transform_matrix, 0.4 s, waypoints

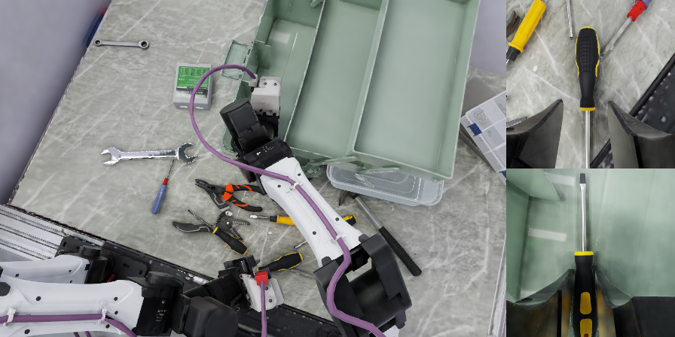R 410 66 26, 69 8 -72, 22 -97 10, 21. L 101 -27 64, 52 -65 -55, -78 -62 -1, 44. Camera 160 16 763, 20 6 -98, 33 -95 1
right matrix: 0.691 0.220 0.689 0.410 0.228 -0.970 0.081 0.066 0.686 0.101 -0.721 0.026; gripper: 0.021
left matrix: 0.337 -0.785 0.521 0.101 -0.436 -0.620 -0.653 -0.027 0.835 -0.007 -0.550 0.064; gripper: 0.044

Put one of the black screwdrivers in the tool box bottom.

right matrix: 0.685 0.236 0.690 0.412 0.235 -0.967 0.098 0.069 0.690 0.095 -0.717 0.028; gripper: 0.000
left matrix: 0.338 -0.785 0.519 0.102 -0.431 -0.620 -0.656 -0.026 0.837 -0.002 -0.548 0.064
